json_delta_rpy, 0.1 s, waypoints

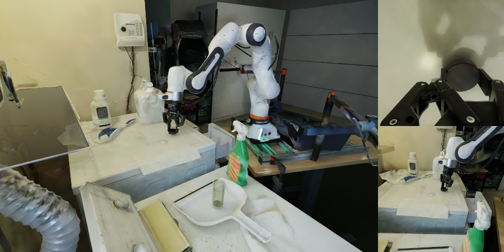R 568 133 23, 10 14 -99, -80 60 0, 50. Camera 618 1159 482, -12 -91 -39, -99 14 -1

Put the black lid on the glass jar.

{"arm": {"position": {"x": -6.1, "y": -1.7, "z": 31.5}, "rotation": {"roll": -0.6, "pitch": -0.3, "yaw": -0.7}, "grip": 0.12}}
